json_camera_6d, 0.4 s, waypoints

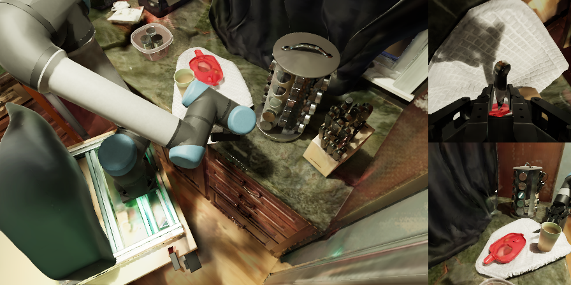R -2 -108 931, -26 -18 95, -96 4 -26, 20. Camera 834, 0 -49 -87
{"arm": {"position": [-0.002, -0.108, 0.931], "rotation": [-0.011, 0.982, 0.186, -0.965, 0.038, -0.261], "gripper": 0.020}}

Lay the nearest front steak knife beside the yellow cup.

{"arm": {"position": [-0.002, -0.088, 0.967], "rotation": [-0.015, 0.982, 0.188, -0.965, 0.035, -0.262], "gripper": 0.000}}
